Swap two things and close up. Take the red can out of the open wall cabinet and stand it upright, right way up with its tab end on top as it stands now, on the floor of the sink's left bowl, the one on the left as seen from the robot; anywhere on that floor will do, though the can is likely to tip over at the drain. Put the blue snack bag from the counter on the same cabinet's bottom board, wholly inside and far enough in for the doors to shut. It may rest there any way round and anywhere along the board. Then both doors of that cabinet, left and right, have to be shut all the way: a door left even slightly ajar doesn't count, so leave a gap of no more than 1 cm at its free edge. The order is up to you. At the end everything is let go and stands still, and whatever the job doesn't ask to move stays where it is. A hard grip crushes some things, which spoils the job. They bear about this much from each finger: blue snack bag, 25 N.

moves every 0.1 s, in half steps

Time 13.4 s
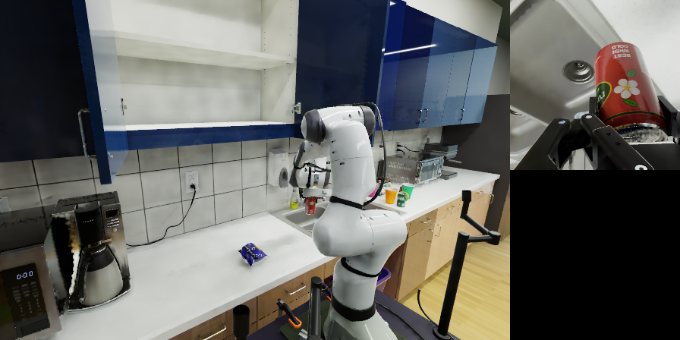C513 R577625573505587550400501508058e564510446

R558558548500506502490
R558556550500506502490
R557554551499506504490
R557552553499506504490
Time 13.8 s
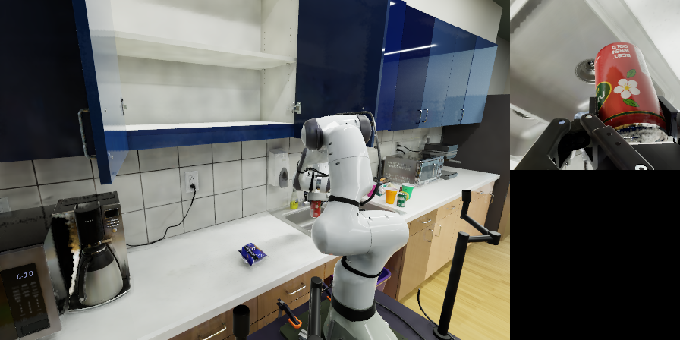C513 R587632581508586550401502512058e566518455

R559550556499506504490
R559550556499506506490
R557552555499506506490
R555554553497504506490
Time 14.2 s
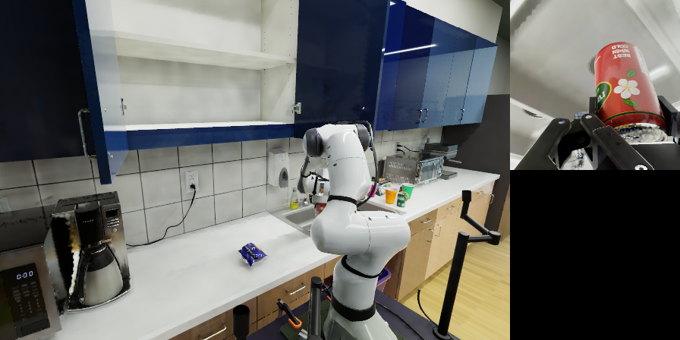C513 R597638589511586551401503516058e569526463

R552562550497504507490
R548566548497504507490
R543576543497504507490
R540582538497504507490
